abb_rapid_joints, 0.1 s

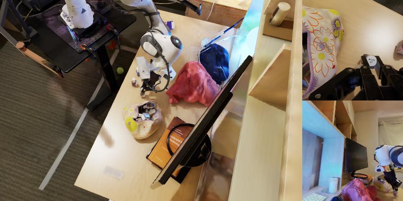R joints 11 46 -15 -93 -19 124 -43, 625 -112 70, -22 -43 -87, -82 57 -7, 17. Camera 1074 -530 1138, -31 33 -89, 74 67 -1
MoveAbsJ [10.8,45.9,-14.6,-92.7,-18.8,123.5,-42.8], vmax, fine, tool0;
g_MoveTo 16.8;

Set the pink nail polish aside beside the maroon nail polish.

MoveAbsJ [10.6,46.2,-14.6,-92.5,-18.7,123.6,-42.9], vmax, fine, tool0;
g_MoveTo 7.3;
